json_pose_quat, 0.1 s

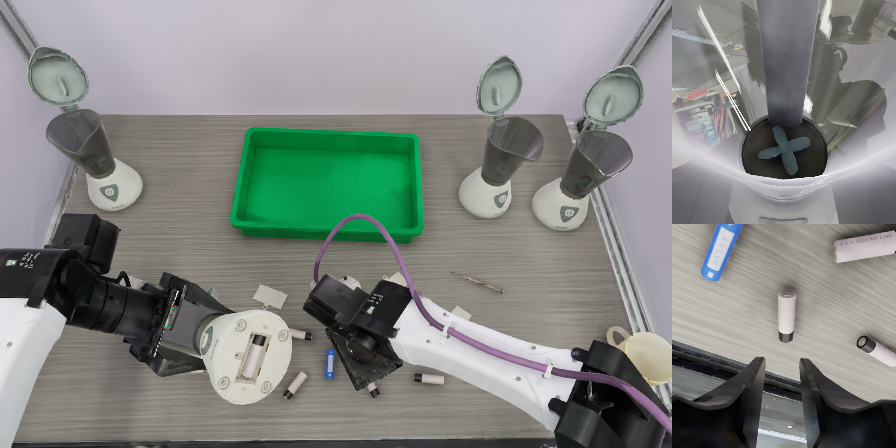R 172 -53 68, 10 6 -99, 47 -88 0, 27. L 182 154 245, 1 -73 -68, 89 -30 33, 61. Camera -3 7 850, 50 -1 -86, -1 -100 1
{"right": {"position": [0.172, -0.053, 0.068], "rotation": [0.015, -0.968, -0.243, -0.056], "gripper": 0.027}, "left": {"position": [0.182, 0.154, 0.245], "rotation": [0.341, 0.781, 0.481, -0.206], "gripper": 0.061}}

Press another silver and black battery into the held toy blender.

{"right": {"position": [0.166, -0.059, 0.063], "rotation": [0.005, -0.969, -0.244, -0.042], "gripper": 0.028}, "left": {"gripper": 0.021}}
